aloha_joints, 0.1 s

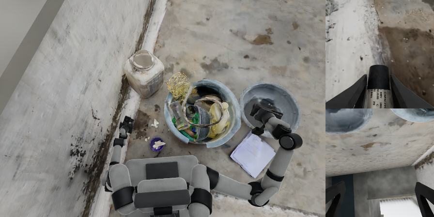R joints 39 78 94 -103 -49 -76 -38, 364 -540 523, 73 -23 -64, 40 91 13, 89. L joints 9 25 -6 -85 4 11 -22, 493 221 38, 72 -33 -61, -44 -90 -3, 30. Camera 61 -8 1404, 36 -2 -93, -7 -100 -1
[0.163, 0.444, -0.113, -1.492, 0.077, 0.192, -0.377, 0.34, 0.674, 1.365, 1.642, -1.800, -0.864, -1.319, -0.666, 0.99]

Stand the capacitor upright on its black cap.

[0.119, 0.510, -0.189, -1.548, 0.002, 0.292, -0.378, 0.28, 0.674, 1.365, 1.642, -1.800, -0.864, -1.319, -0.666, 1.00]
